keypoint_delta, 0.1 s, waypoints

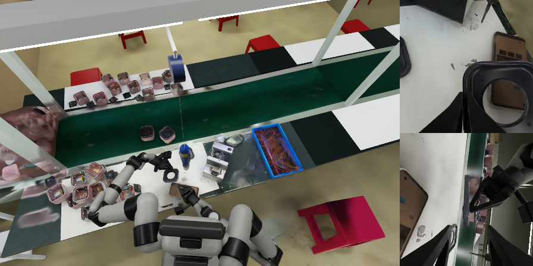R -88 1184 360, -69 26 67, -17 -96 20, 39. L -151 1214 488, 75 65 -15, -2 -21 -98, 5. Camera 1304, 1 86 51, 100 -2 0

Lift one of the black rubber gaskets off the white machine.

R500499501504508500502500503 L495498495503500505502498496
